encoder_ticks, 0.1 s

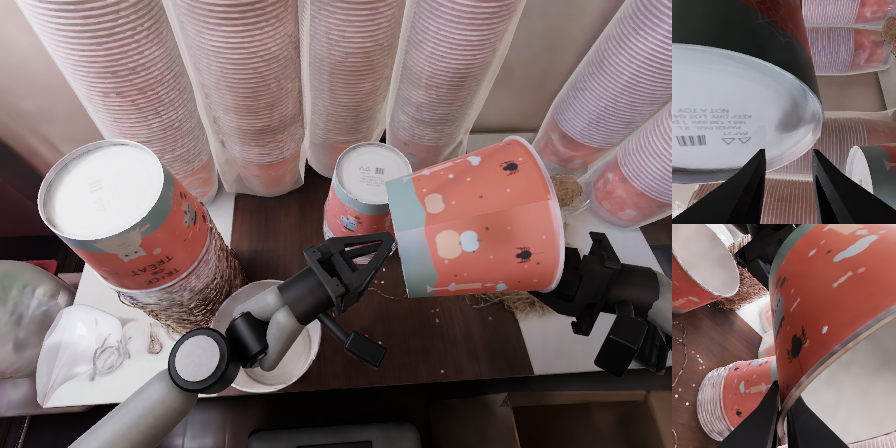R joints -30 90 -50 -109 -14 -59 6, 359 -199 297, 33 92 -22, 53 2 85, 4. L joints -4 47 -38 -130 -62 -12 4, 402 -57 288, 50 -86 9, 4 -8 -100, 29. Camera 223 28 693, 46 -6 -88, -7 -100 4
1704,3070,1483,806,1893,1382,2114,4,2004,2584,1615,563,1347,1909,2095,29

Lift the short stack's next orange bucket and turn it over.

1700,3095,1491,820,1870,1374,2108,2,2003,2659,1651,552,1379,1893,2105,30
